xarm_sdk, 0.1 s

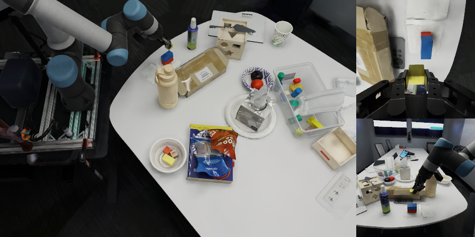R 419 202 163, 40 22 -89, -64 76 -9, 27. Camera 421 -687 1116, 3 46 -89, 100 -6 0
arm.set_servo_cartesian([419.4, 202.2, 163.0, -174.0, 26.3, -137.5])
arm.set_gripper_position(270)

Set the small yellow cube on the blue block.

arm.set_servo_cartesian([411.0, 217.0, 117.6, -172.8, 29.9, -135.4])
arm.set_gripper_position(3)
